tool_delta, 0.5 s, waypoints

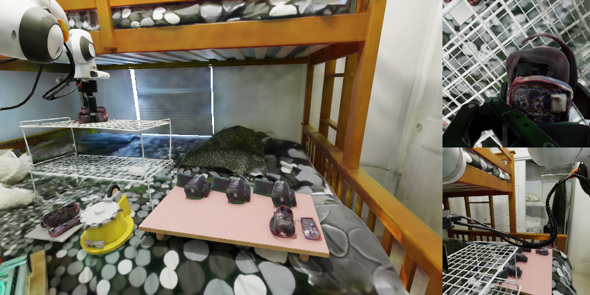R -560 155 935, -2 100 -6, -63 4 78, 72. Camera 509, -1 30 95, 100 2 0

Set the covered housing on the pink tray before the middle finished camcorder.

R500497464501500500459
